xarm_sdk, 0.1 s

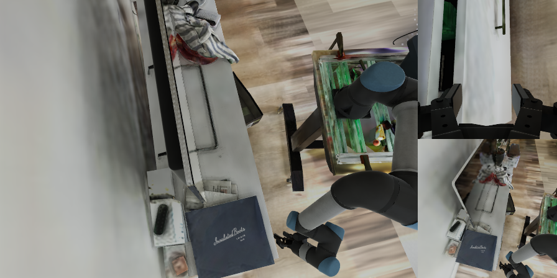R 259 541 289, 41 -37 -83, -91 -15 -38, 49. Camera 621 479 1615, -1 -32 -95, -100 1 1
arm.set_servo_cartesian([259.0, 541.0, 289.2, -155.6, -23.5, -90.8])
arm.set_gripper_position(492)

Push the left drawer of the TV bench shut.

arm.set_servo_cartesian([248.8, 548.1, 306.2, -155.2, -23.1, -90.9])
arm.set_gripper_position(501)
